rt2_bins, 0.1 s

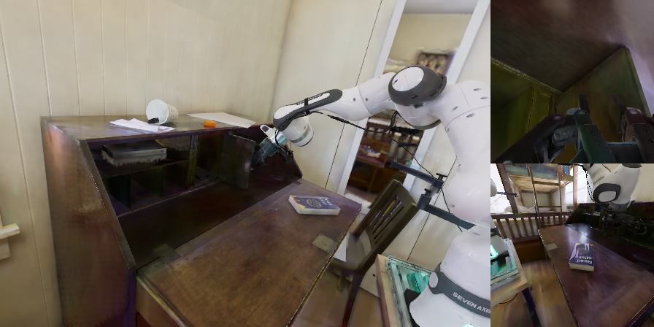R 678 -352 74, 49 27 -83, -49 87 0, 28. Camera 349 594 448, 32 -89 -33, -91 -39 16

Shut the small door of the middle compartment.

0 133 139 128 128 128 121 176
